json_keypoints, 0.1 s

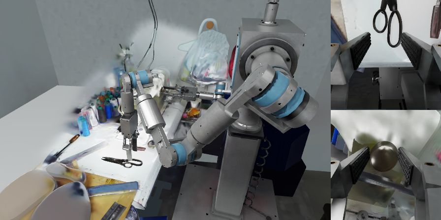R 493 -345 124, 100 -1 0, -1 -93 36, 47. L 474 227 83, 4 -3 -100, 0 -100 3, 49. Camera 123 890 754, 24 -82 -52, -96 -28 -1
{"right": {"points": [373.2, -344.2, 124.1, 493.5, -314.0, 112.4, 492.9, -376.2, 136.6]}, "left": {"points": [469.6, 230.7, 202.9, 474.0, 193.0, 84.0, 473.7, 261.6, 82.0]}}

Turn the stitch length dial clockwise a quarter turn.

{"right": {"points": [373.3, -345.1, 123.6, 493.5, -316.0, 117.1, 493.0, -376.2, 130.4]}, "left": {"points": [471.8, 230.4, 203.8, 477.2, 193.0, 84.9, 477.1, 260.9, 83.0]}}
